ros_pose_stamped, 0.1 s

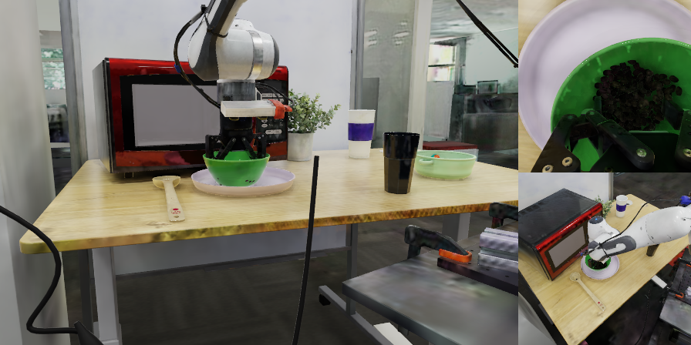R 620 213 22, -2 1 -100, 18 98 0, 77. Camera -178 673 219, 82 -54 -20, -55 -84 0
pose: {position: {x: 0.6196, y: 0.2129, z: 0.0224}, orientation: {x: -0.091, y: -0.996, z: -0.002, w: 0.010}}
gripper: {position: 0.0774}

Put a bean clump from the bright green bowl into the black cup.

pose: {position: {x: 0.6209, y: 0.2107, z: 0.0166}, orientation: {x: -0.078, y: -0.997, z: -0.001, w: 0.003}}
gripper: {position: 0.0681}
